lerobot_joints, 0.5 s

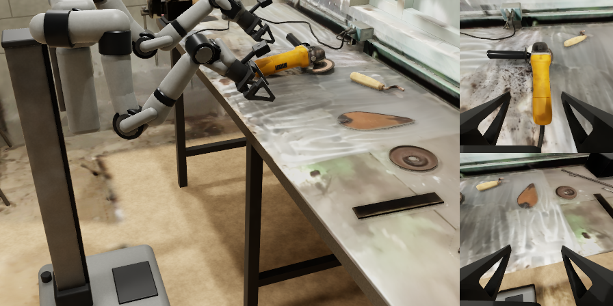R joints 1 12 27 -144 40 89 19, 524 -319 148, 80 -14 -59, -18 -98 0, 89. L joints -22 -15 0 -102 -6 76 3, 697 122 143, 77 -1 -64, -2 -100 -1, 89. Torso joints 703. Base. Camera -12 -1612 786, 27 81 -52, 95 -31 0
{"right_j1.pos": 1.4, "right_j2.pos": 12.1, "right_j3.pos": 27.1, "right_j4.pos": -144.4, "right_j5.pos": 39.8, "right_j6.pos": 89.3, "right_j7.pos": 19.0, "right_grip.pos": 99, "left_j1.pos": -21.6, "left_j2.pos": -14.7, "left_j3.pos": 0.3, "left_j4.pos": -102.0, "left_j5.pos": -6.4, "left_j6.pos": 76.0, "left_j7.pos": 2.9, "left_grip.pos": 99, "t1.pos": 702.6, "forward.pos": 0.0, "left.pos": 0.0, "turn_left.pos": 0.0}

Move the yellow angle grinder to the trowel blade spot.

{"right_j1.pos": 1.4, "right_j2.pos": 12.1, "right_j3.pos": 27.1, "right_j4.pos": -144.4, "right_j5.pos": 39.8, "right_j6.pos": 89.3, "right_j7.pos": 19.0, "right_grip.pos": 99, "left_j1.pos": -21.6, "left_j2.pos": -14.7, "left_j3.pos": 0.3, "left_j4.pos": -102.0, "left_j5.pos": -6.4, "left_j6.pos": 76.0, "left_j7.pos": 2.9, "left_grip.pos": 99, "t1.pos": 702.6, "forward.pos": 24.9, "left.pos": -2.9, "turn_left.pos": -0.2}
